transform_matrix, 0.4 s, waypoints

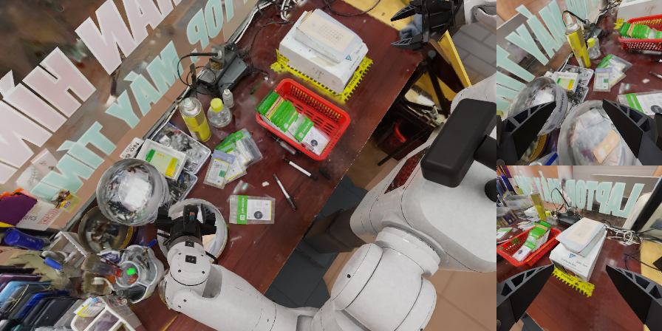R 258 -514 212, 70 41 -59, 51 -86 0, 89. L 410 295 201, 57 -43 -70, -78 -54 -31, 90. Camera 189 290 1052, 18 -21 -96, -78 -62 -1
right matrix: 0.507 0.508 0.696 0.258 0.303 -0.861 0.408 -0.514 0.807 0.003 -0.591 0.212; gripper: 0.089
left matrix: 0.242 -0.784 0.571 0.410 -0.728 -0.536 -0.428 0.295 0.642 -0.312 -0.700 0.201; gripper: 0.090

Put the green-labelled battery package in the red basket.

left matrix: -0.190 -0.911 0.365 0.394 -0.899 0.012 -0.438 0.200 0.395 -0.412 -0.822 0.156
